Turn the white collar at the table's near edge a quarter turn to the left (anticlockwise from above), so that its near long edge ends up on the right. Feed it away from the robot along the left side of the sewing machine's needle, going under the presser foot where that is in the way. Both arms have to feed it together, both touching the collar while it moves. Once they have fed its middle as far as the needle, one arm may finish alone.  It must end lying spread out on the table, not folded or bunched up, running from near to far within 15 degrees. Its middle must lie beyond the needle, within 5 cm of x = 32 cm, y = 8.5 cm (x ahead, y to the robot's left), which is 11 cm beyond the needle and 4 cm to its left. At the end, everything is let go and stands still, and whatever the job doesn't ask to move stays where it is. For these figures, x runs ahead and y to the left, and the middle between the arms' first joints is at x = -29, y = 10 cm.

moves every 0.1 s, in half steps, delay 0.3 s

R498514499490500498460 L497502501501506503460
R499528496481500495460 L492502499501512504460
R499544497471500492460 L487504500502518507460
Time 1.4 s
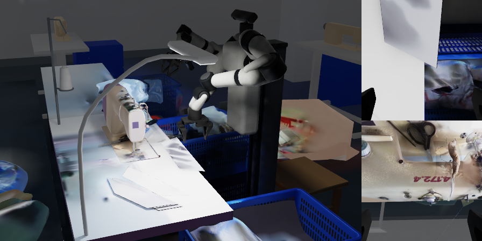C520 R481626762448583479534498406089e551620830 L515673663501600502594498533089e582586626

R498550493465498492460 L491508497502520507460
R498554493464498489461e533570474 L489510494502520507461e504476508
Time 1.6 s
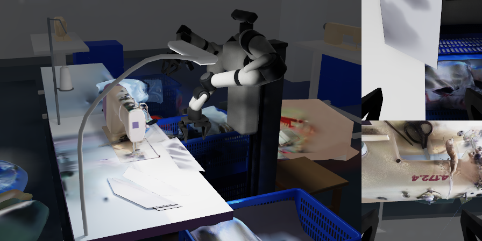C520 R480628762448581473533491406056e553622829 L514673664500600503596499529056e582586626

R500552489464498487476e526570469 L491512495502520505476e499476508
R499548485466500488500 L481502495500524511500
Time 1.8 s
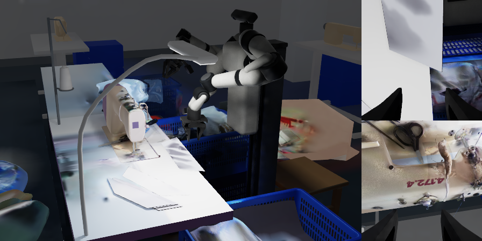C520 R480633761452579463534478408025e556627828 L513673664497600504598502522024e583585626

R500548483467500486500 L467494503501528515500
R506554479469496480500 L480506503502526511500
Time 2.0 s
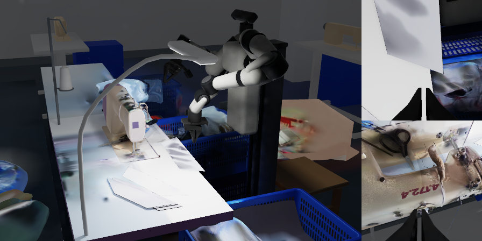C520 R480639760456576453533465412000e559634825 L516677663500600506599498517000e584583627

R504554478470496478500 L482510496502526511500
R502552477473498475500 L483510500504528512500
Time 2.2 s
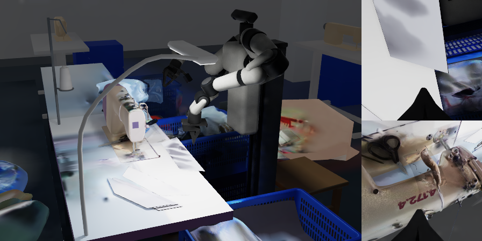C520 R480644759460572444531453417000e561639822 L512676664495600507600504506000e584582627

R503554474473500473500 L486514497503528510500e497494503
R506554466479500471500 L489516496503530510500e495496502
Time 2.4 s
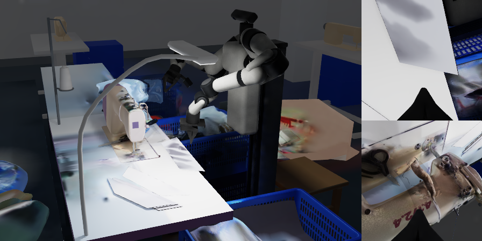C520 R481650756467569436528442424000e562642820 L510677665492599509600508496000e584583627

R507554464480500467500 L484512498502532511500
R508552460485500465500e482508498 L475506506503532514500
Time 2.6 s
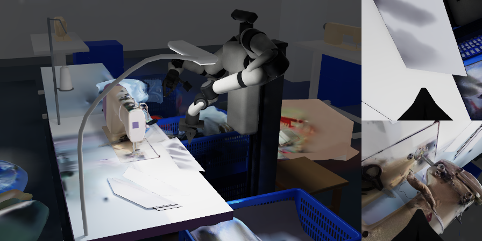C520 R481655753474565429523433430000e562644819 L509679664490599512599511488000e584582627

R509552457490502464500e480506497 L479510505504532512500
R511546451494504464500 L488516504505532510500
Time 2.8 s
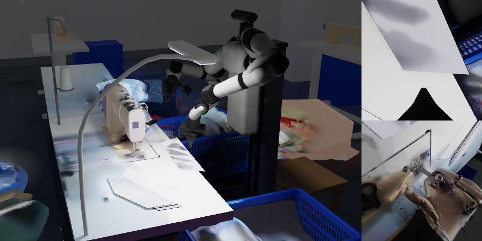C520 R482660749481562424515425436000e561646819 L509680664489598514596514477000e584582627

R514544450496504464500 L487514506505530510500
R518544449500504464500 L485514505505530510500
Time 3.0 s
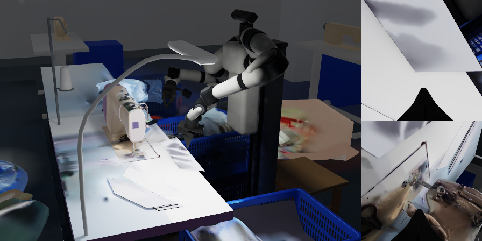C520 R483666744489561421505421439000e559646819 L507681664487598516593518467000e583583627

R518540449501508462500 L487514508505530510500
R519536447505508462500 L487514506505528510500
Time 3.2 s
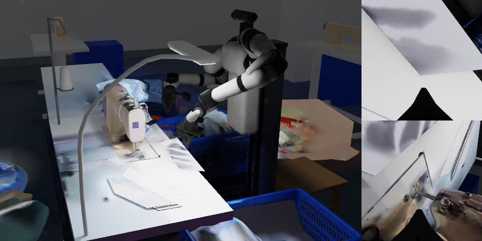C520 R484670739495560420493420441000e557646819 L506683664486597519588521458000e582584627

R520534445507508464500 L489512507505526508500
R520526444508510467500e486512486 L490512505505526508500
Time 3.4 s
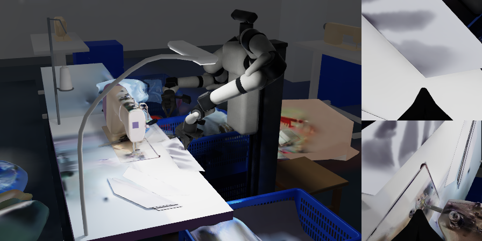C520 R486675734500560420480421442000e554645820 L505684664485596521583524449000e581585626

R522524444510512465500e492520480 L491512507505526508500
R521518442510514467500 L493512508504524508500
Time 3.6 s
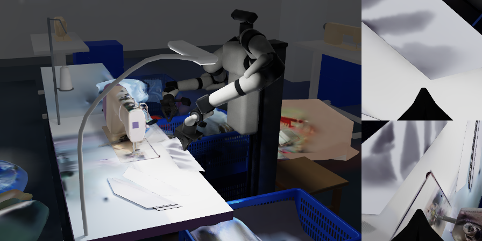C520 R487679729505561421468426441000e552645819 L504685665484596524577527443000e580587626

R521516442509516469500 L491512507504524508500
R519516443511516470500 L492510505504522508500
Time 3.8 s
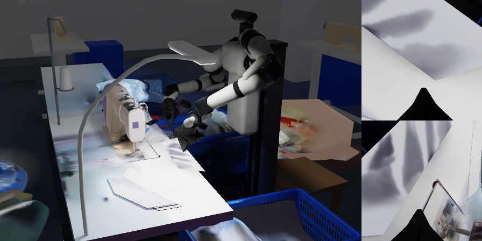C520 R489682723510563423456433440000e551647818 L503687665484595527571530437000e579588626

R520518445513518471500 L492512505504522508500
R518514445514518473500 L495512507504522506500
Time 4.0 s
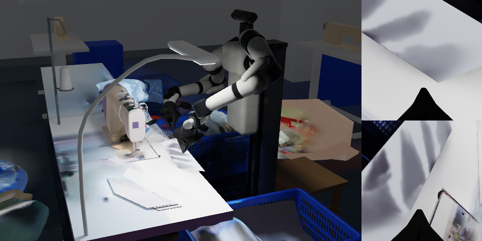C520 R491684719512564424448439440000e550648816 L503687665484594529567532433000e578589626

R520512444512518472500 L494510506506520506500
R518512445514520473500 L495510507504520506500
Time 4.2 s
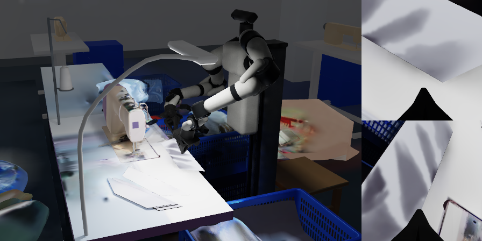C520 R493687712515566426435450442000e550651813 L502689665484594531559534427000e576591626

R514508450515522476500 L496510505504518506500
R510500467507512486500 L495506507503512503500
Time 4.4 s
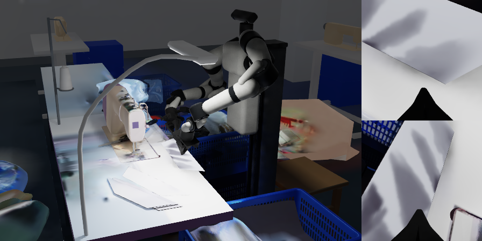C520 R496689706518567428427460445000e549654809 L502690665484593534553537424000e575593626

R508498473506510489500 L496504505503510503500
R510506474509512486500 L496504505503512503500
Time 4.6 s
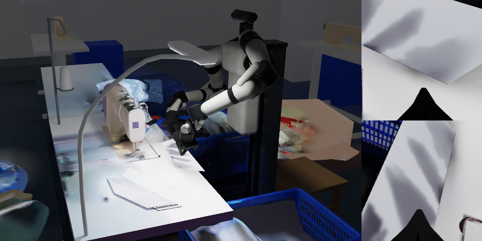C520 R498690701519570431419471449000e549656805 L501691666484592535548538421000e573594626

R515504469509512486500 L498504506503510503500
R506502479508510490500e484502486 L499504504501508503500
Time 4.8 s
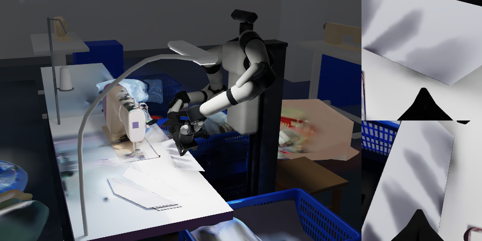C520 R497690698518571432417474451000e548658802 L501691666485592536545539420000e573595626

R504502484505508491500e482500491 L499502504501508503500
R503504486505506493500 L497502503501506503500
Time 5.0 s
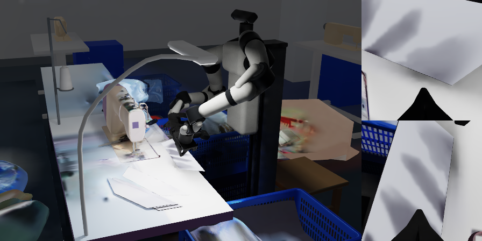C520 R499691695519571433413480454000e547659800 L501692666485592537543540419000e572595626

R504506489504506495500 L499502504
R504504489504506495500 L499502504502506501500
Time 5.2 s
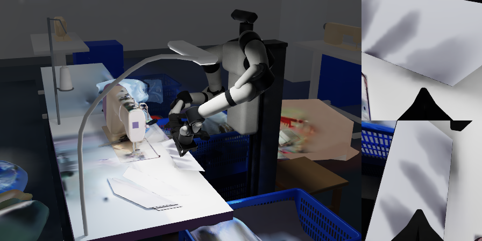C520 R500690693520572434412484456000e546659798 L501692666485592537540540418000e572596627

R503504491504506495500 L499502504502506501500
R503504491504506495500 L497500503
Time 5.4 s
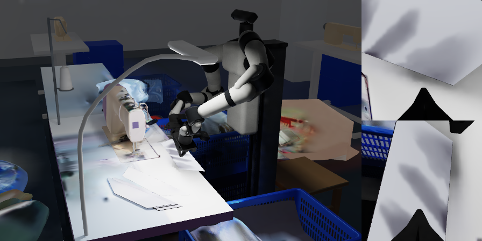C520 R501691692520572434411486457000e545659797 L501692666485591538540540418000e571596627

R505506491506506496500e486496497 L501502504502504501500
R504504495e485494501
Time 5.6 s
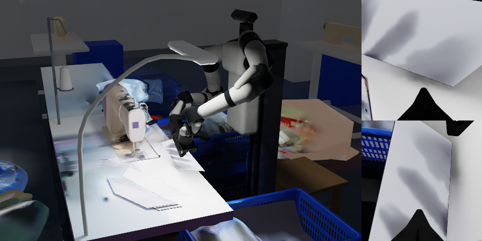C520 R501691690520573434410488459000e545660796 L501693666485591538538541417000e571596627

hold
R499504504
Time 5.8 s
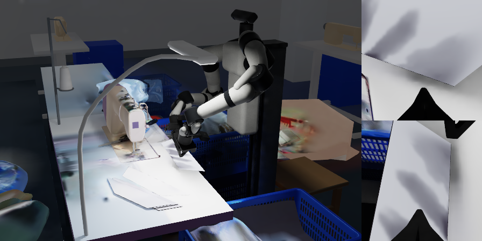C520 R501691689520573435409490461000e544660795 L501693666485591539538541417000e571597627

R501506504
R501506504
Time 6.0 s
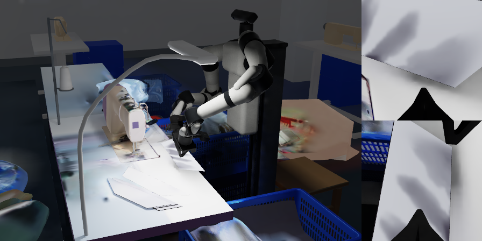C520 R501690688520573435409490461000e543660795 L501693666486591539537541417000e571597627

R501506504
R501504503
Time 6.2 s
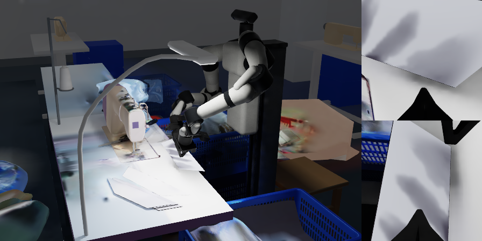C520 R501690688520573435409490461000e543660795 L501693666486591539537541417000e571597627

hold
hold
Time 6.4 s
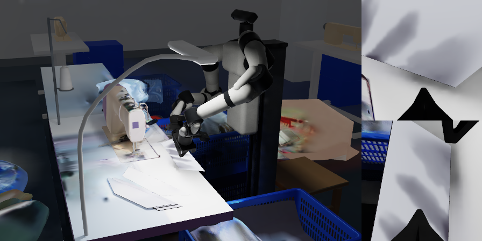C520 R501691689520574435409490461000e542659795 L501693666486591539537541417000e571597627

hold
R501520503 L502518501
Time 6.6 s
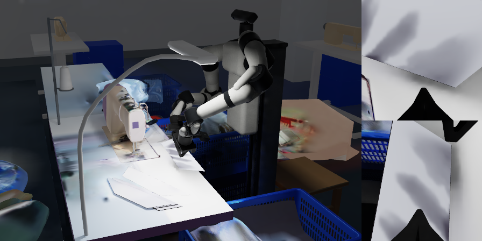C520 R501691689520574436408490461000e543659795 L501693666486591539537541417000e571597627

R501540503 L504536501
R504534501 L505532504
R503524499 L502526505
R499520496 L499524502
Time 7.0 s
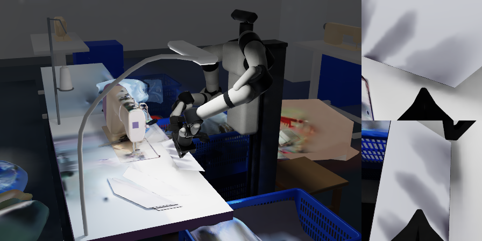C520 R501695689519574436408490461000e543660795 L501696666486591539536541416000e570599627

R499522497 L500528500
R501518496 L502522501
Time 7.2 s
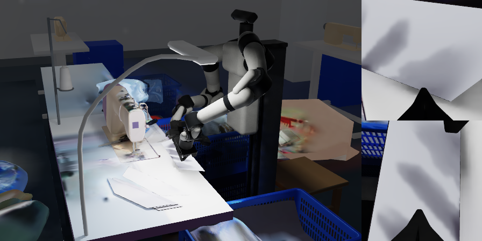C520 R502698690520575437408491461000e544660795 L502698667487591539536541416000e570600627

R502510494e493496502 L498516499
R500508494e490496503 L496514499
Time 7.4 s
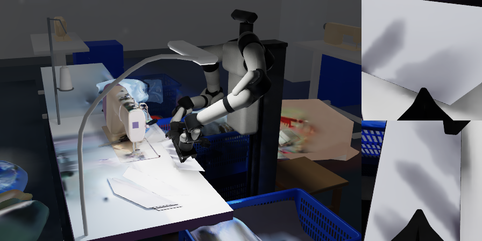C520 R502701690520575437408491461000e544660795 L502701667487591539536541416000e569602627

R499508496 L494514500
R503508499 L496510501
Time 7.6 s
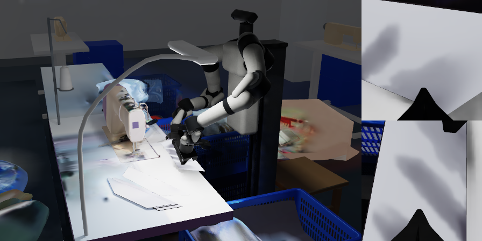C520 R502702690519574436408491462000e544660795 L503703667487591539536541416000e569603627

R504512499 L497512501
R504514499 L500514500
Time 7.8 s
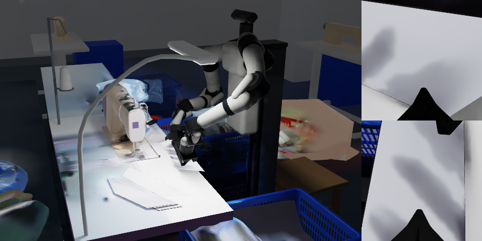C520 R501703690519574436408490462000e544660795 L502704667487591539536542417000e569604628

R506518500 L500518500
R506516500 L502518501
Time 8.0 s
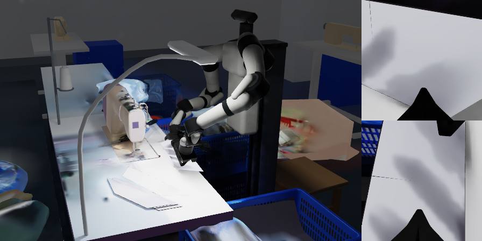C520 R500703689518574435408489461000e543660795 L501704667486591540536542417000e568604628

R508516503 L505516504
R509516503e496496505 L508516503
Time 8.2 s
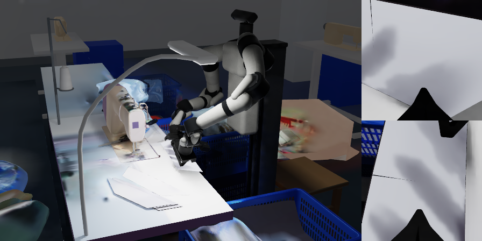C520 R500703689518574435409488461000e543660795 L501704666485591540536542417000e568604628

R509516503e496496505 L509516503
R509516505 L509516505
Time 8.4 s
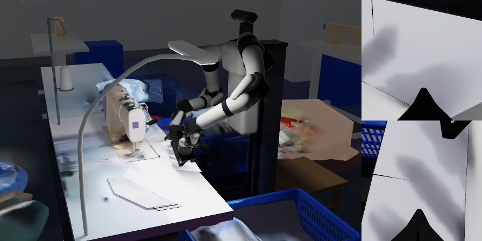C520 R500703689518574435409488461000e543660795 L500704666485590540536543417000e568605628

R509516505 L511516506
R509516505 L511516506
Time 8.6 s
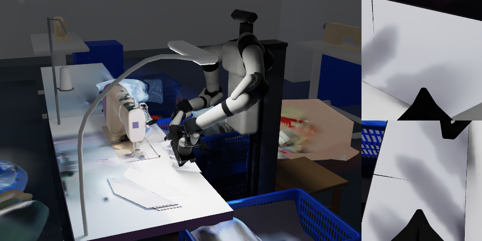C520 R500703689518573435409488461000e543659795 L500704666485590540536543417000e568605628

R509516505 L511516506
R509516505 L511516506
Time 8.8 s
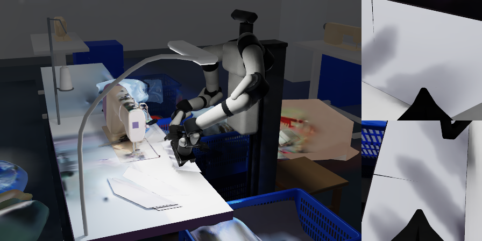C520 R500703689518573434409488461000e542659796 L500704666485590540536543417000e568605628

R509516505 L511516506
R509516505 L511516506
R509516505 L511516506
R509516505 L511516506
R511516506 L511516506
R507510505502498501500 L513512505501496496500
R505502504503496503500 L513508505504492495500
R502504501503492510500 L518510504506486494500
R498504499503488516500 L521510501507482492500
R490506498503484522500 L525510501509476488500
R485506499501484526500 L528510504512474485500
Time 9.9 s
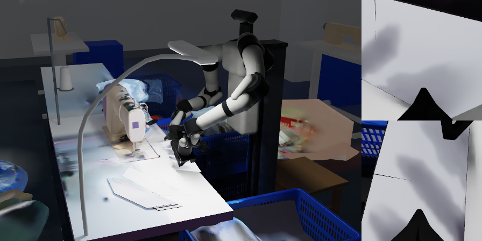C520 R500703689517574435410486460000e542659796 L500704666483590541540544420000e569605628

R480506501502484529500 L528512504512474485500
R482506502505482527500 L525510503512472485500
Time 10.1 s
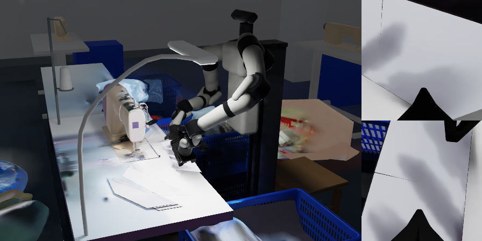C520 R500703688516575436413480455000e540658796 L500703667482588543547546425000e570605627

R482506502505482527500e470482506 L526510505510472484500
R478508503505482527500 L527512508512474483500
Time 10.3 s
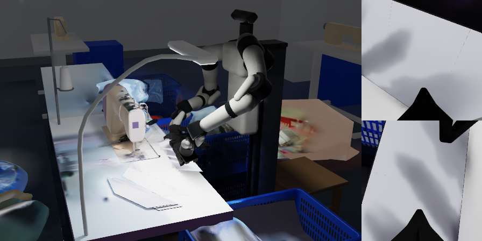C520 R498703688511577437418471450000e539657797 L501703668481587547555548432000e571605627

R479508505505482527500 L524510511512474483500
R477506504507482528500 L521510512512474483500
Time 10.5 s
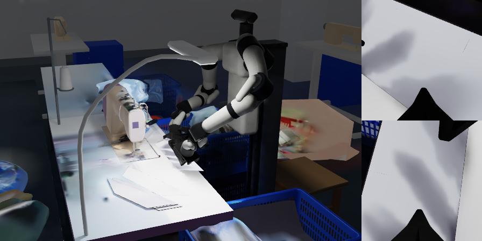C520 R496703687508578438424465445000e536656798 L502703668480585549563549440000e572605627

R479506505508482526500 L519510513511474483500
R477506504508480526500 L516512514511474481500
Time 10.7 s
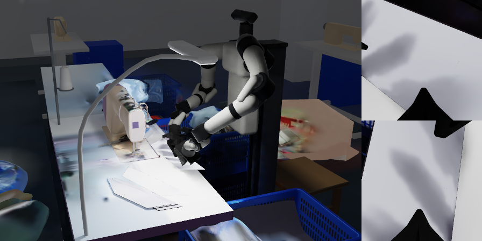C520 R494703687504580439431458440000e534654798 L503703670479583552570549449000e573605627

R473506505508480526500 L515512518513474481500
R473508505508480526500 L512512519513476481500
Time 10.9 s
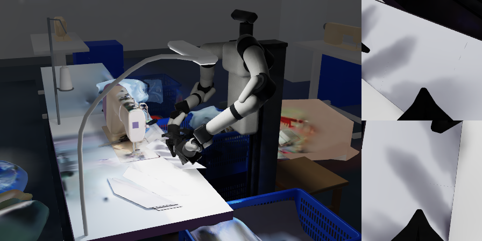C520 R492703687501581441439453436000e532653798 L503703671478582553577548458000e574605626

R472506507508482526500 L511512521514476479500
R472506507509482527500 L511512523514476479500
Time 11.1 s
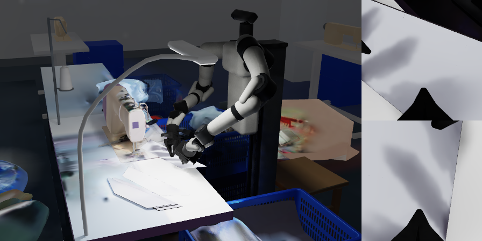C520 R489703688497582443448450431000e529651798 L503703673477580556582547468000e575605626

R469506510510482525500 L509512527514476479500
R469506510510480525500 L509512529514478479500
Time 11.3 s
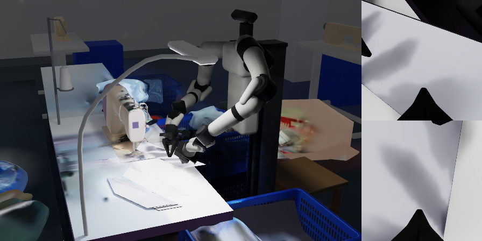C520 R487703687493582444458446427000e527650798 L502703674476578558587544477000e575606626

R468506512512480526500 L507512532514478478500
R471506511512480526500 L506512536514478478500
